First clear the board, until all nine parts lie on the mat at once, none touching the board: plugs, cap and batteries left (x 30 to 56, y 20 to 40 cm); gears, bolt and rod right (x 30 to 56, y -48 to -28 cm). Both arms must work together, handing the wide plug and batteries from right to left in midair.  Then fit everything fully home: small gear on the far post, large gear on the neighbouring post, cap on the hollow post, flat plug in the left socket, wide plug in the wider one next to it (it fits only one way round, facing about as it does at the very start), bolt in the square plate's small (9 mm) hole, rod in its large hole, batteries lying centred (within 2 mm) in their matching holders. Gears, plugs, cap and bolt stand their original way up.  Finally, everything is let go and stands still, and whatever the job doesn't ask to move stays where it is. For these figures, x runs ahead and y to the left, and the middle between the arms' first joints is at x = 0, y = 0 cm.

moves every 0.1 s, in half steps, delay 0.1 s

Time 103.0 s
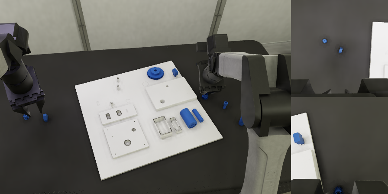C549 R549679408496582557600501505012 L423650364485594531591501542026

R515498487
R515498487
R515498487
R513498487
R511498491
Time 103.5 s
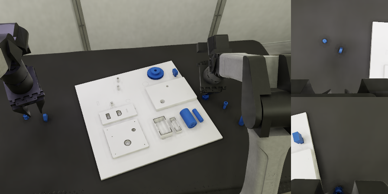C549 R550679407496582557600501505012 L423650364485594531591501542026

R506498494
R504498498
hold
hold
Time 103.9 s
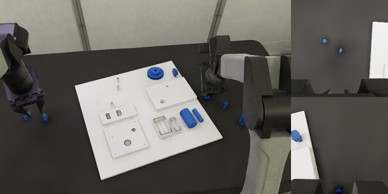C549 R550679406497582557600501504012 L423650364485594531591501542026

hold
R502496500500500500517
R502496500500500500517
R500496500500500500516
R498494502
